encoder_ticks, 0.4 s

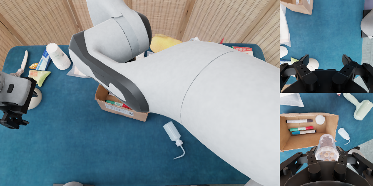R joints 28 7 5 -113 -1 98 6, 401 13 249, -31 -21 -93, -24 -92 29, 48. L joints 7 -42 10 -158 8 116 60, 306 346 275, 0 1 -100, -100 7 0, 85. Camera 147 -11 853, 36 0 -93, 3 -100 1
2371,2127,2110,759,2038,3164,2115,48,2126,1566,2162,249,2135,3369,2726,85

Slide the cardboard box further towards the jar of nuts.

2371,2138,2110,723,2037,3214,2115,8,2126,1568,2162,249,2135,3369,2726,85
